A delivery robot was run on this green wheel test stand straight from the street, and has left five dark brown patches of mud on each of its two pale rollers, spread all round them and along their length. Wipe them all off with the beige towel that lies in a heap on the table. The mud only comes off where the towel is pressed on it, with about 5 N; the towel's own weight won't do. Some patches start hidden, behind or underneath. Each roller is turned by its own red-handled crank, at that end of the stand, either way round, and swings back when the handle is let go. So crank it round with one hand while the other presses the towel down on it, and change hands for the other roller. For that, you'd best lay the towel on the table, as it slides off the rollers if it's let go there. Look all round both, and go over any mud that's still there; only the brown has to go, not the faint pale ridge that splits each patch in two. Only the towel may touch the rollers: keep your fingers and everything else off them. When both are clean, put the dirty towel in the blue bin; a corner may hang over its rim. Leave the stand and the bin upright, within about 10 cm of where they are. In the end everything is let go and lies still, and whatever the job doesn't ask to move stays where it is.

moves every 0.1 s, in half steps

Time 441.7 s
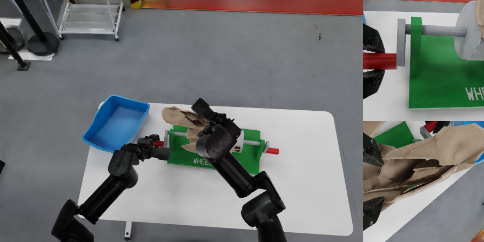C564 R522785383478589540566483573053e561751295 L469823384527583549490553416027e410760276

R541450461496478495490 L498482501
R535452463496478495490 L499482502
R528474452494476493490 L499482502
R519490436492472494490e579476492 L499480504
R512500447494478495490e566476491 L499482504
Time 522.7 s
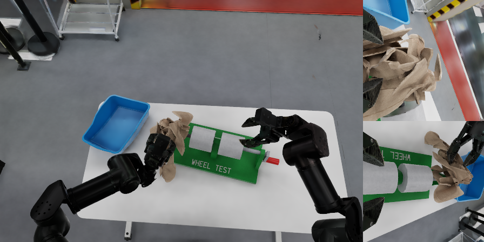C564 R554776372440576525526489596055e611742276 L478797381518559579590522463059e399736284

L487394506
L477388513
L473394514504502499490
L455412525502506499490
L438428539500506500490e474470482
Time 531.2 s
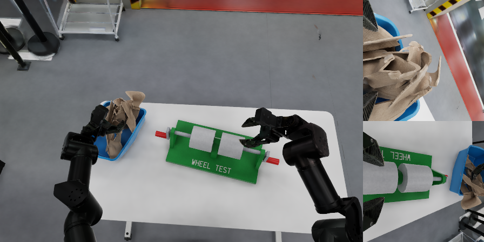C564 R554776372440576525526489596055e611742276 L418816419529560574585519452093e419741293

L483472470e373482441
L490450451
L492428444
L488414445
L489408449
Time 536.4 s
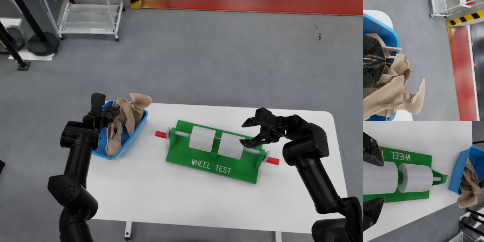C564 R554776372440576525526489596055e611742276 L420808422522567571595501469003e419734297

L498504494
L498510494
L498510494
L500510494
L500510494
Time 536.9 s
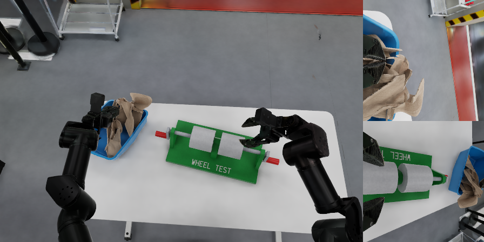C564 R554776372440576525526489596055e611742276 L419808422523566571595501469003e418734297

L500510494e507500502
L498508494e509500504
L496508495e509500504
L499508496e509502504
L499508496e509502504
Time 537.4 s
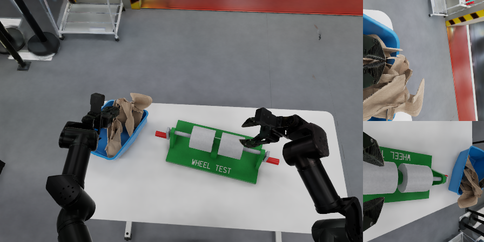C564 R554776372440576525526489596055e611742276 L420808422523566571595500469003e417734297

L499506496
L499506496
L499506496
L496480495496500501540
L496454493496500501540
L498414492502500499533
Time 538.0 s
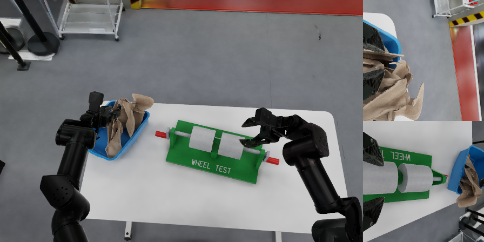C564 R554776372440576525526489596055e611742276 L418804420522569569595500470035e412731295

L500388492504502499515
L493384475504502499506
L490390459
L483402442
L485406440
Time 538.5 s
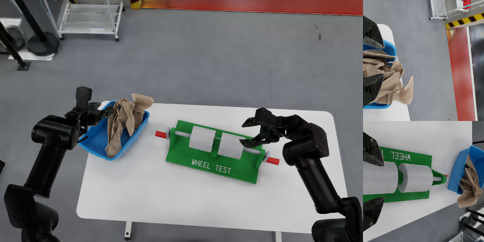C564 R554776372440576525526489596055e611742276 L415782411522568570595499470045e395722285

L487420448
L488434460e466490462
L496462480e484500482
L499482496
hold
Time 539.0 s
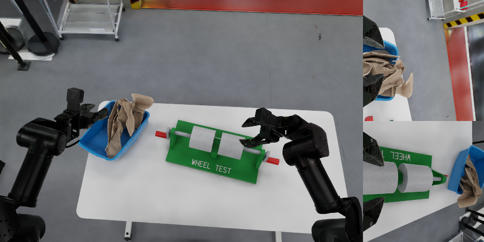C564 R554776372440576525526489596055e611742276 L413770402523568570595499469045e387719277

L498496501
L498496501
L498496501
L501496502
hold
hold
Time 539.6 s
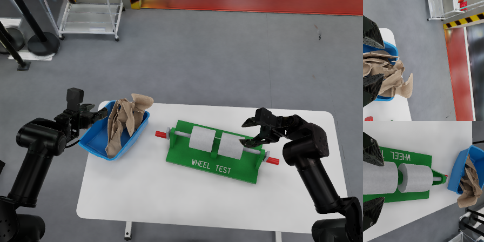C564 R554776372440576525526489596055e611742276 L413770402523567570595500470045e387719277

hold
hold
hold
hold
hold
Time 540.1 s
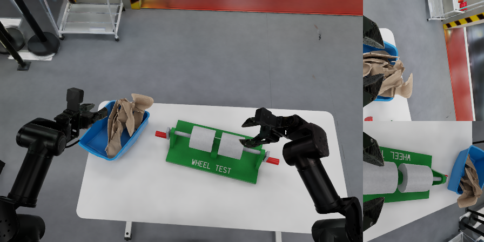C564 R554776372440576525526489596055e611742276 L413770402523567570595500470045e387719277

hold
hold
hold
hold
hold
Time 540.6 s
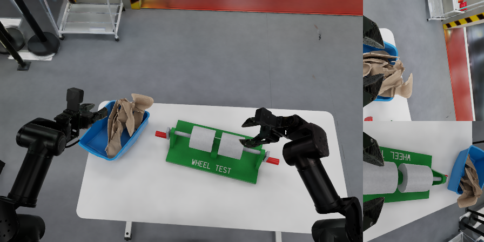C564 R554776372440576525526489596055e611742276 L413770402523567570595500470045e387719277

done
